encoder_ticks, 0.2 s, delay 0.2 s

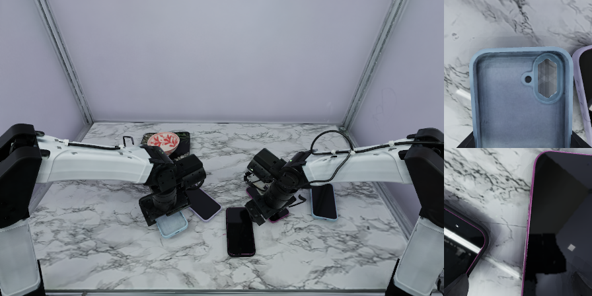R joints 48 102 62 -35 6 12, 260 -138 29, 27 14 -95, 56 -82 4, 89. L joints -54 107 73 -54 -17 -85, 242 150 45, 27 14 -95, 52 -85 2, 75. Camera -180 -1 645, 76 -1 -65, 0 -100 1
2595,3206,2757,1653,2115,2189,89,1433,3262,2880,1431,1857,1077,75

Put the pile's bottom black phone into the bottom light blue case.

2540,3137,2681,1782,2111,2164,90,1348,3351,2980,1318,1841,835,65
